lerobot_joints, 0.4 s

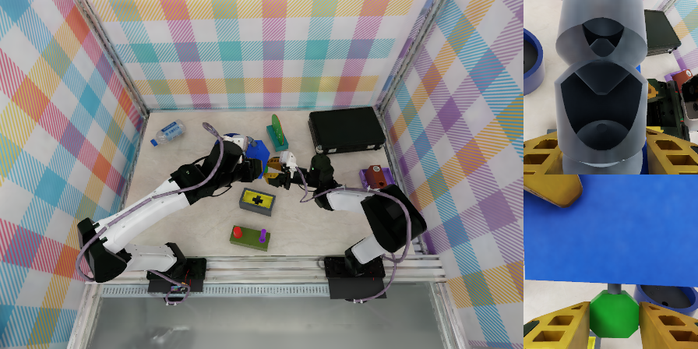R joints 30 88 32 52 -45 -6, 282 -8 212, 27 96 -5, 96 -26 7, 33. L joints -50 71 68 -35 -10 -37, 261 39 278, 62 -49 -62, -30 -87 39, 40. Camera -172 1 967, 50 1 -87, -1 -100 -1
{"right_j1.pos": 29.6, "right_j2.pos": 87.6, "right_j3.pos": 32.1, "right_j4.pos": 52.0, "right_j5.pos": -45.2, "right_j6.pos": -6.4, "right_grip.pos": 36, "left_j1.pos": -50.5, "left_j2.pos": 71.0, "left_j3.pos": 68.1, "left_j4.pos": -35.2, "left_j5.pos": -9.8, "left_j6.pos": -36.9, "left_grip.pos": 43}

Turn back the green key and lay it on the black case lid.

{"right_j1.pos": 30.1, "right_j2.pos": 85.8, "right_j3.pos": 30.7, "right_j4.pos": 55.5, "right_j5.pos": -41.8, "right_j6.pos": -6.6, "right_grip.pos": 0, "left_j1.pos": -52.0, "left_j2.pos": 70.8, "left_j3.pos": 69.2, "left_j4.pos": -34.6, "left_j5.pos": -13.6, "left_j6.pos": -40.6, "left_grip.pos": 0}
